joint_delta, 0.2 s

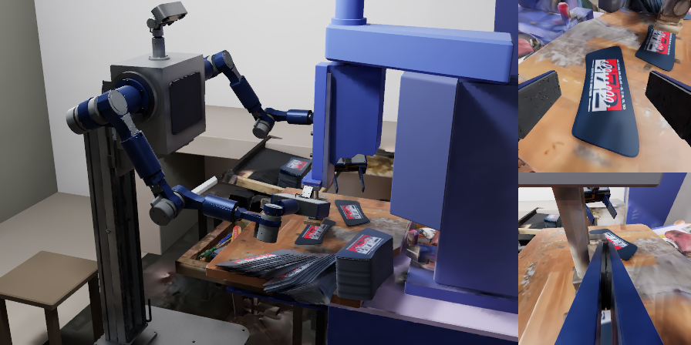R joints -65 97 98 -60 64 82 -93, 529 -3 118, 16 94 -29, 99 -17 0, 0. L joints -114 -66 107 -76 -80 65 67, 573 281 71, 35 -77 -52, -91 -41 -1, 86. Camera 949 -1676 846, -32 88 -34, 94 34 0

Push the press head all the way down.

R503498496513493494497500 L497497505503504501496501
